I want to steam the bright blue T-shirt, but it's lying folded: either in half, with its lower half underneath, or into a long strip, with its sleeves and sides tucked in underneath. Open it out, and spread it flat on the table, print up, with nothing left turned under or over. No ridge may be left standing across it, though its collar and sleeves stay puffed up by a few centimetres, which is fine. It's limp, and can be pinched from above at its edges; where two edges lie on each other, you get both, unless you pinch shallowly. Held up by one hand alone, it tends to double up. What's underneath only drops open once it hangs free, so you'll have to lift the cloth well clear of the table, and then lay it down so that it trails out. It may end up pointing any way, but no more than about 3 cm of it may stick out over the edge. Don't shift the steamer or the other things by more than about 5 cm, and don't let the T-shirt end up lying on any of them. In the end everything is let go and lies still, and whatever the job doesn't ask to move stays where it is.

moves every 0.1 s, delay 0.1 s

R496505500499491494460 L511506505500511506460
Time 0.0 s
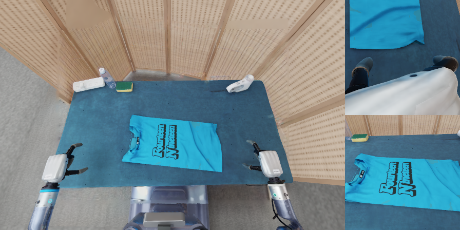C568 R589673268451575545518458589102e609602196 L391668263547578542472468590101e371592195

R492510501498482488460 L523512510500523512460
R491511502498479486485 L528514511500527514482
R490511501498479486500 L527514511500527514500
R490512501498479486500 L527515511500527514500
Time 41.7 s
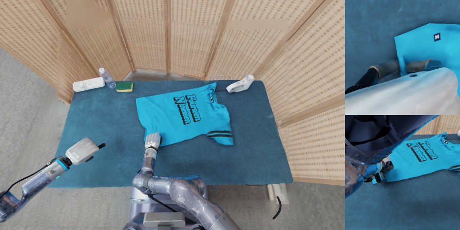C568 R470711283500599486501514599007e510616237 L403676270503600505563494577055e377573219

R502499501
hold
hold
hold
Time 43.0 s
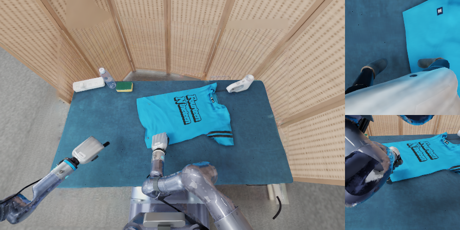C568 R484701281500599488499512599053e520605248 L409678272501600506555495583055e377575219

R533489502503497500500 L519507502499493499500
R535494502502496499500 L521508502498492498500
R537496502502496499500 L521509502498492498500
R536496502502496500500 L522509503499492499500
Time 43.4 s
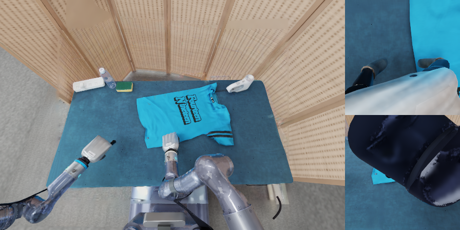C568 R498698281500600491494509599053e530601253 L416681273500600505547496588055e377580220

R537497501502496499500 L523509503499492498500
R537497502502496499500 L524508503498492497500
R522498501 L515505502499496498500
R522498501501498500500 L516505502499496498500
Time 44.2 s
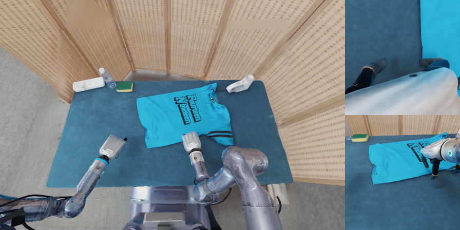C568 R523695282501600495487505599053e550596256 L430686276500600503531497595055e381597228

R528500499501496501500e529498498 L517507504499493500500
R539500500501497499500 L525508503499493498500
R522499500 L517505501500496498500
R521501500500497500500 L516506501500495499500
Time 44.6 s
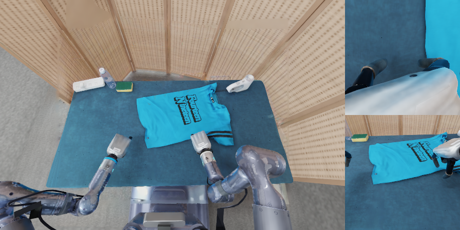C568 R534695282501600497483503599053e559595255 L436689277500600503523497597055e386606232

R528502500500496501500 L518508504500493500500
R539502501500497499500 L526509503499493499500
R521501500 L516505501499495499500
R521502501501498499500 L517506501499495499500
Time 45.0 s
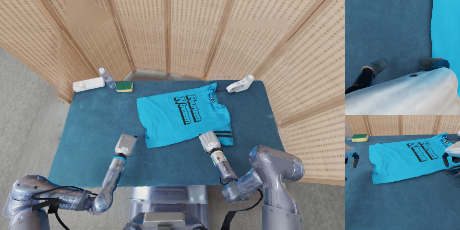C568 R545695283501600497480503598053e568593253 L443691278500600502515498599055e394616235

R528504501501496500500 L520508503499493500500
R539505502500497499500 L528509503499493499500
R522503500 L517506501500496499500
R522502500500497499500 L517506501500495499500
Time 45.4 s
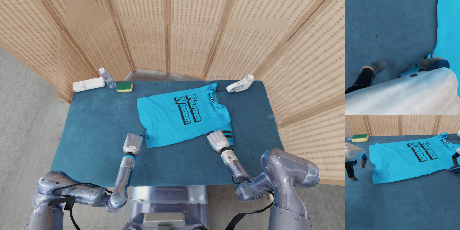C568 R556696284501600498477502597053e574592250 L451694280500600501507499600055e404624237

R528504501500496500500 L520508503500493500500
R539505501501497499500 L527509502499493499500
R521503499e515501491 L516506500499496500500
R521508499 L516509501499497500500
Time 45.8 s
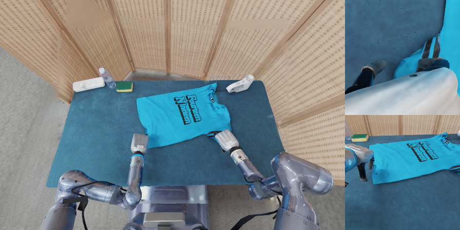C568 R568698285500600500473500596053e580593247 L458697281500600501498499600055e414631238

R522511502500498500500 L518514503500495500500
R526512500499497499500 L522514501500496500500
R516509498 L516510500e523501506
R512510498 L511510500499499500500e517497508
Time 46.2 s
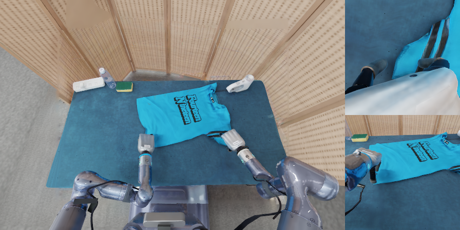C568 R576701286500600500471500596053e584596244 L465702282500600501492499600055e423634238

R507513498 L506511501
R506513498 L506511500
R505510498 L506509500
R504508498 L506507500e511497504
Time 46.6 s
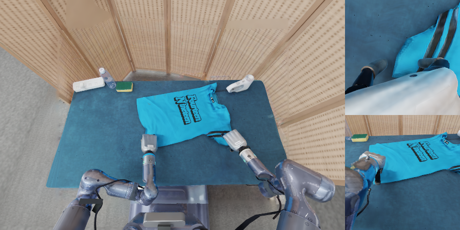C568 R579705287500600500471500596053e585599243 L467706283499600501492499600055e427634239

R503508498 L505506500e511496506
R503508498 L503506500500500501500
R503507497 L503506501
R503507497 L505506499
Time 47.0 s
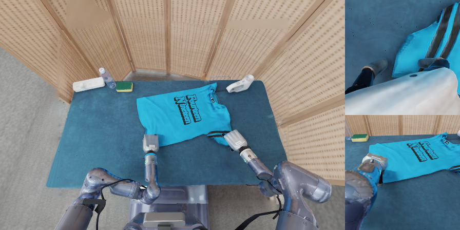C568 R581707287500600500471500596053e585601242 L469708283499600501492499600055e431633240

R502506498 L503504499e508495505
R500504498 L502502499e506494506
R499502498
R499501498 L498500501
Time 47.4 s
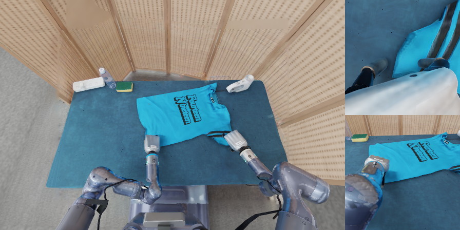C568 R581708287500600500471500596053e586603241 L470709283499600501492499600055e433632241

R499502498
R500501498
hold
hold
hold
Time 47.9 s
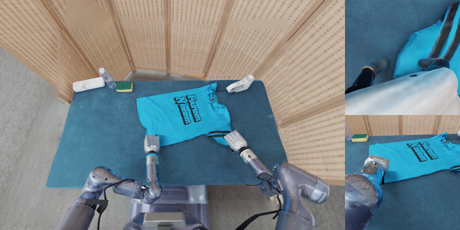C568 R581708286500600499471501596053e586603241 L470709283499600501492499600055e433632241

hold
R500503501501499500500 L501501500
R500505502 L501503499500499499500
R500507501 L503504498
R500505501 L503503499e506496504
R500505500 L503504499e507495505
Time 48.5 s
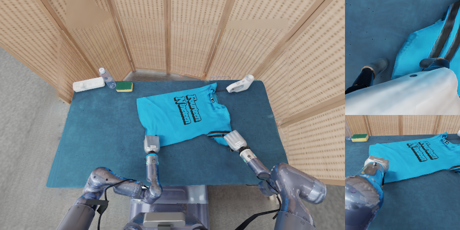C568 R582710287500600500470500595053e585605240 L470710282501600500490500600056e433632241

R499506500 L501505501
R499505500 L500505500
R499505500 L502505499
R500500500 L500500500
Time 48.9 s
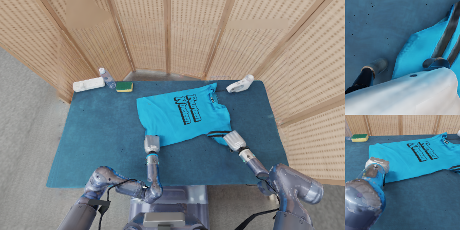C568 R582712288500600501469499595053e585607240 L470711283500600501490499600056e435632241

R500500500 L500500500500500500500
hold
hold
hold
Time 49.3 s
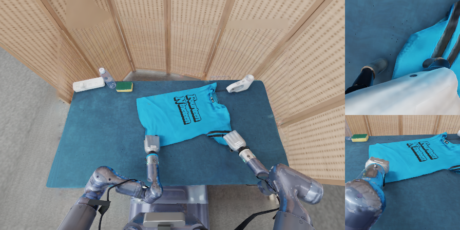C568 R582712288500600500470500595053e585607240 L470711283500600501490499600056e435632241

hold
R500503500501500500460 L500503500500500500460
R500506500501500500460 L500505500500500500460
R500507499500500500469 L501506499500500500469
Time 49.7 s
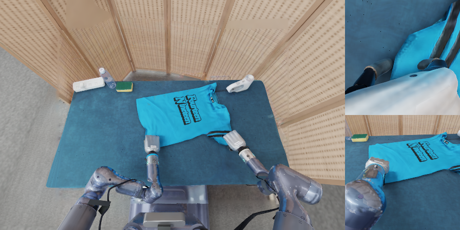C568 R582713288500600501469499595015e585608240 L470712283499600502490498600017e435632241

R500504500500500500486 L501504499500500500485
R500503499499500500495 L501502500e505496504
R500502498499500500495 Le504495504
R500502498499500500495
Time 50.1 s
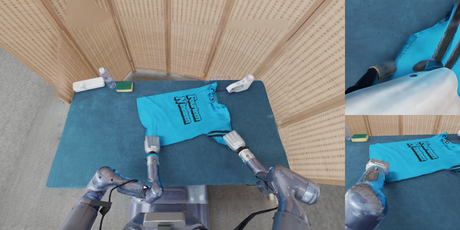C568 R582713288500600501469499595009e585609239 L470713283499600502490498599008e437632241

R500502498
R500502498
R500502498
R500502498
R499501498
R499501498
R500501498
R500502498
R499502498
R498487501501500499495 L499494502501500500496
R496472505503500497495 L498489504502500499496
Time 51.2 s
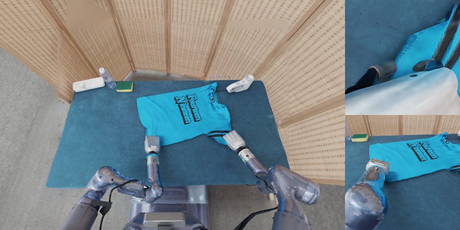C568 R582713287501600500470500595009e585606240 L470713283499600501490499600008e436631242

R494462511505499498495 L497485507504500499496
R494471511504499499495 L497488507503500500496
R493466513504500499495 L496480509504501500496e498487510
R491455516505500499495 L494470513505501500496e496482514
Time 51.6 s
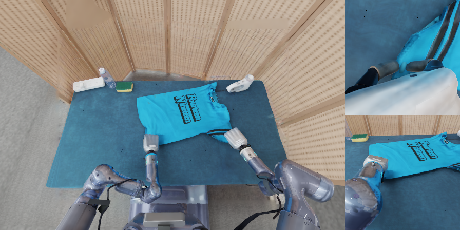C568 R580700290505600504469498595009e584595243 L469707285501600505491495599008e435628244

R489447523507499499495 L492467517506501501496
R488448524507499499495 L492468517506500500496
R487450526507499499495 L493468518506501500496
R488452527507499499495 L492467519506501500496
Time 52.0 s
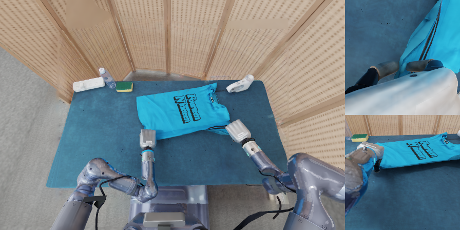C568 R576680299508599512468491594009e581580245 L465695292500599512492488599008e431621249

R488454527506499499495 L491466520506501500496
R488455527506499499496 L490465521506501500496
R488455527506500500496e494469492 L489464522505501500496
R488457526506500501496e495471490 L489464523504501500496
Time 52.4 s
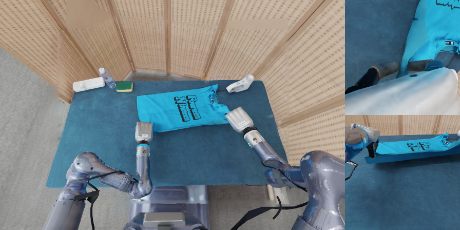C568 R572663309509598519467485593008e577566244 L462682299500598519495481598008e426613253

R488457526506500501496 L488464523504502500496
R487458525506500500496 L488463523505502501496
R486458524506501500496 L487462524505501501496
R487459523506501501496 L487462524505501501496
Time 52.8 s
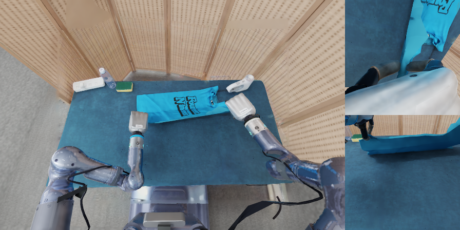C568 R567647319510596526467479592008e574556241 L458667308500597524498476597008e419601255

R488460523506501501496 L486462526506502501496
R489459522506501501496 L486462526506502500496
R488459521506501501496 L485461527505502500496
R489459521506502501496 L486461528505502501496
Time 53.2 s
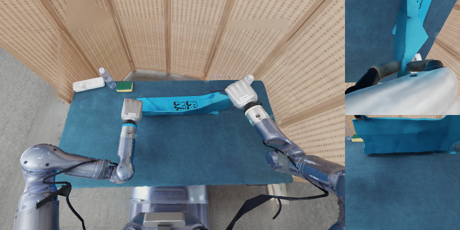C568 R562632327510594532468472591008e570549237 L454652319502595531502469595008e412589254

R488459521506502501496 L485462529506501501496
R488459521507502501496 L485462529506501501496
R489459521507502501496 L485462529504501501496
R490460521506502501496 L485462529503501500496
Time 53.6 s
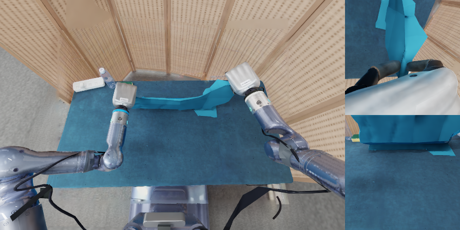C568 R558617335510592539471466589008e566544234 L449638330502593537505463593008e407578251

R490459522506501501496 L486461528504501500496
R490460522506500501496 L487461527504500501496
R490460522506501501496 L488462527503500501496
R491460523506501501496 L489461527503501500496
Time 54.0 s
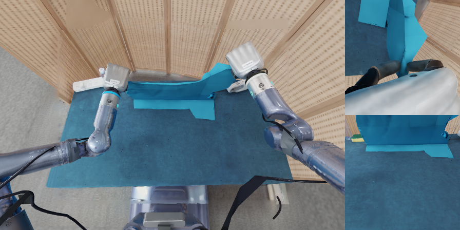C568 R555602343511589544473460587008e563541232 L446623341503592540507460591008e404569247

R491460523507500501497 L489461527503500500496
R492462523508500500497 L490462527503500500496
R492463523508500500497 L492462528504500500496
R492462523508499501497 L491463528504500500496
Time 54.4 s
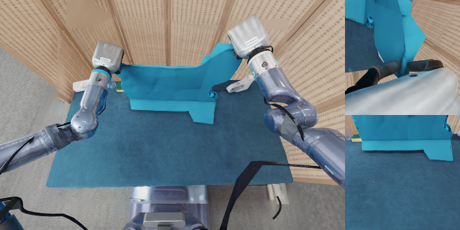C568 R552587353511584553473452583007e561541234 L442608352503590544509456590008e405563246

R494462523508499501497 L494463528503500500496
R497463523508500500497 L496463527503499500496
R499464524508500500497 L498463526503499500496
R499464524508499500497 L498466526
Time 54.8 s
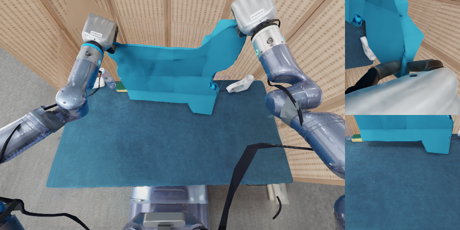C568 R550572363510578561474443577007e560545237 L441593364503588547509453588008e411560247

R500465524509498500497e505518515 L500466525
R501465525510498499497 L500465524
R501480515506499499497 L501479514
R500494504 L501493504
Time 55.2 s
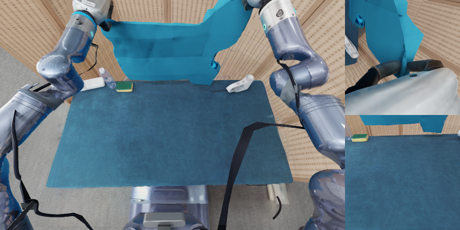C568 R551560371509571570472435570007e560550242 L441581372503588548509452587008e419557249

L498503501
R499497500 L498500501
R499497500 L498500500
R499496500
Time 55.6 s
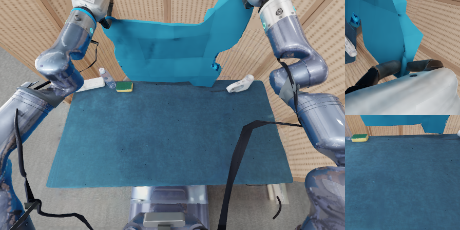C568 R551561371510571569471435571007e560551243 L441581372504588547509453588008e420557249

R499496500
R500497500
hold
hold
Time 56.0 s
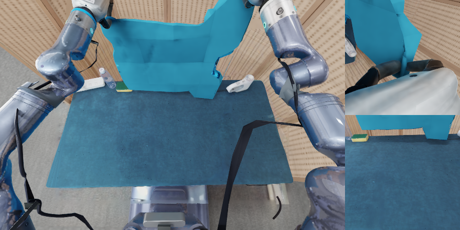C568 R550560372509571570471435570007e560551243 L441581372503588547508452588008e420557249

hold
hold
hold
hold
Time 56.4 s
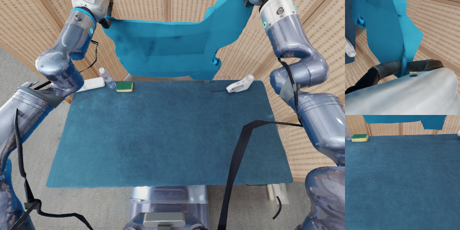C568 R550560372509571570471434570007e560551243 L441581372503588547508453588008e420557249

hold
hold
hold
hold
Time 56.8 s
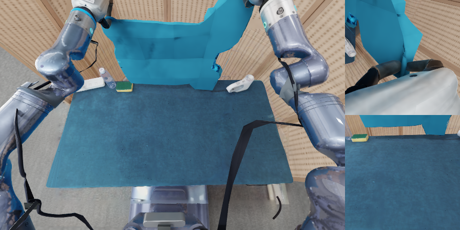C568 R550560372509571570471435570007e560551243 L441581372503588547508452588008e420557249

hold
hold
hold
hold
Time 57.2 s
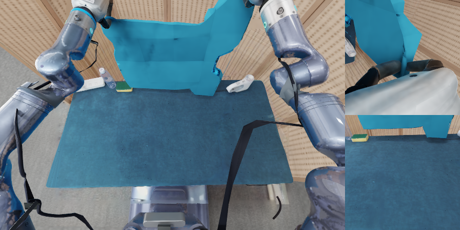C568 R550560372509571570471434570007e560551243 L441581372503588547508452588008e420557249

hold
hold
hold
hold
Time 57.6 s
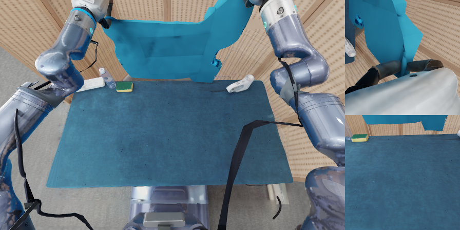C568 R550560371509571570471434570007e560551243 L441581372503588547508452588008e420557249

hold
hold
hold
hold
